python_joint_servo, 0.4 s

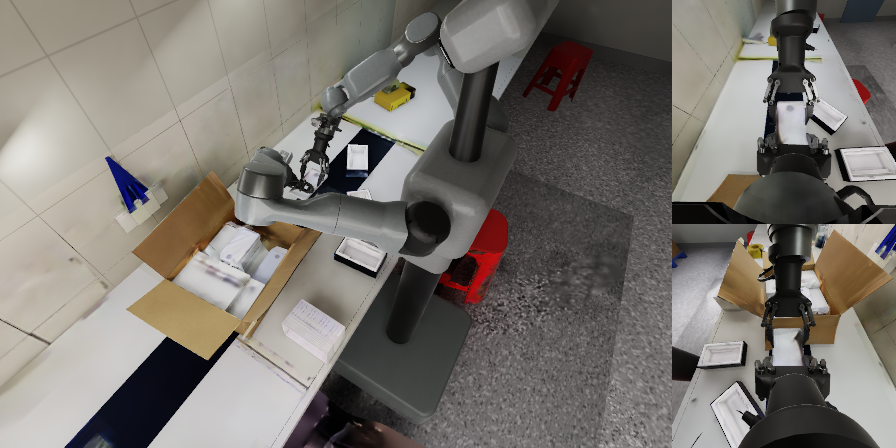R joints 53 55 -111 90 75 -8 -40, 498 -40 213, 0 56 -83, 100 0 0, 73. L joints 134 62 -78 -86 -72 13 35, 497 -10 208, 0 -58 -81, -100 0 0, 72. Camera -89 692 1163, 33 -51 -79, -84 -54 0
right.servo_j([0.925, 0.958, -1.942, 1.577, 1.305, -0.145, -0.694])
right.gripper.move(0.073)
left.servo_j([2.340, 1.082, -1.364, -1.509, -1.260, 0.225, 0.619])
left.gripper.move(0.072)

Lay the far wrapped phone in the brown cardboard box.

right.servo_j([0.925, 0.958, -1.941, 1.577, 1.305, -0.143, -0.692])
right.gripper.move(0.083)
left.servo_j([2.339, 1.082, -1.364, -1.510, -1.259, 0.225, 0.619])
left.gripper.move(0.058)
